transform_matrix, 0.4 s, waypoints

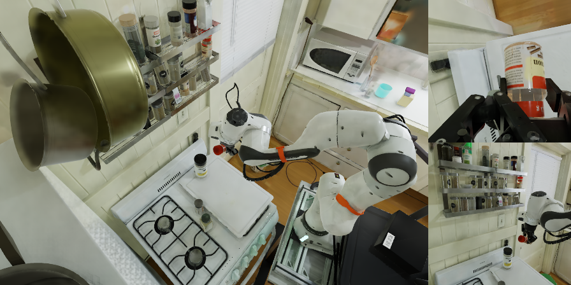R 510 -35 319, 24 -27 -93, -85 39 -34, 46. Camera 228 571 1165, 31 -55 -77, -87 -49 0
matrix: -0.460 -0.854 0.244 0.510 -0.878 0.395 -0.272 -0.035 0.136 -0.339 -0.931 0.319; gripper: 0.046

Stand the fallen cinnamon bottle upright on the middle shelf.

matrix: -0.573 -0.567 0.591 0.536 -0.748 0.657 -0.095 -0.059 -0.335 -0.497 -0.801 0.421; gripper: 0.005
